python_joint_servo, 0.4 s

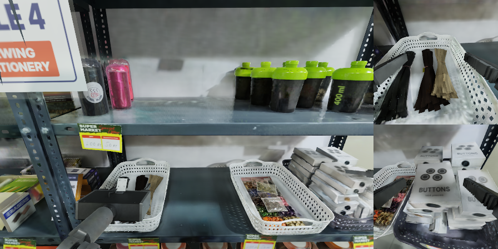R joints 149 -63 -39 -94 31 121 -39, 586 -580 185, 86 21 -46, 18 -98 -13, 91. L joints -98 -113 152 -129 58 95 -22, 582 183 134, 93 -3 -36, -3 -100 0, 91. Torso joints 521. Base. Camera 129 0 516, 94 0 -33, 0 -100 -1
right.servo_j([2.594, -1.095, -0.685, -1.643, 0.546, 2.108, -0.677])
right.gripper.move(0.091)
left.servo_j([-1.715, -1.965, 2.650, -2.252, 1.011, 1.650, -0.390])
left.gripper.move(0.091)
torso.move(0.521)
base.move(0.000, 0.000, 0.000)

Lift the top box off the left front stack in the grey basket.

right.servo_j([2.570, -1.081, -0.715, -1.631, 0.574, 2.074, -0.637])
right.gripper.move(0.092)
left.servo_j([-1.698, -1.987, 2.640, -2.252, 1.023, 1.631, -0.362])
left.gripper.move(0.092)
